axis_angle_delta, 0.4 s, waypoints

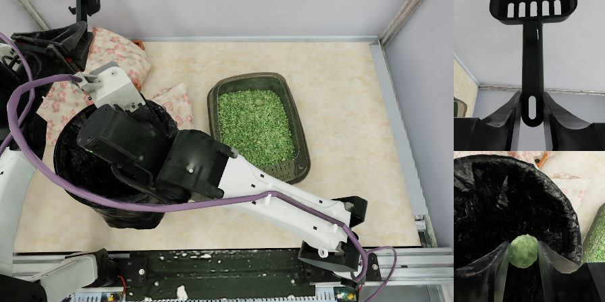R 265 167 310, 71 46 -53, 55 -83 2, 31. L 447 271 370, 97 -26 -2, 3 4 100, 21. Camera 39 3 789, 35 -2 -94, -2 -100 1

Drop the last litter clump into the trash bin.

right position: -0.6 0.6 0.7; rotation: 0.68 -0.35 0.65 1.5; gripper: 0.0
left position: 0.0 0.0 0.0; rotation: 0.49 0.27 0.83 0.3; gripper: 0.0
